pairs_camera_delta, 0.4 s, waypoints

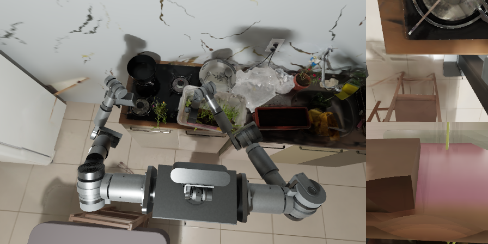R 61 -40 1304, -6 32 95, 20 -92 32, 38. L -342 -89 1241, -1 34 94, 99 10 -2, 80. Camera 1308, 0 -33 -94

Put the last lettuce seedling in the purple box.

R: position x=+0 y=+1 z=+1 rotation rx=+0.0 ry=+0.1 rz=+0.0 grip=+15 | L: position x=+0 y=+0 z=+0
